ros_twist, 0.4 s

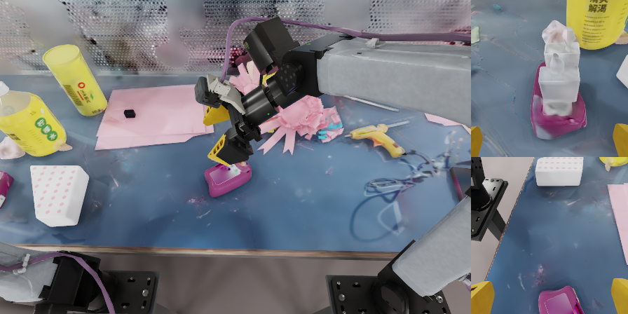R 241 62 189, -17 80 -57, 98 19 -2, 80. L 132 601 90, 89 17 -43, 16 -99 -7, 92. Camera -77 3 562, 59 3 -81, 2 -100 -2

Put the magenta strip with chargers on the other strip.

right_twist: {linear: {x: 0.004, y: 0.001, z: 0.000}, angular: {x: 0.00, y: -0.02, z: -0.01}}
right_gripper: {position: 0.080}
left_twist: {linear: {x: 0.001, y: -0.001, z: -0.002}, angular: {x: -0.02, y: 0.01, z: -0.01}}
left_gripper: {position: 0.093}
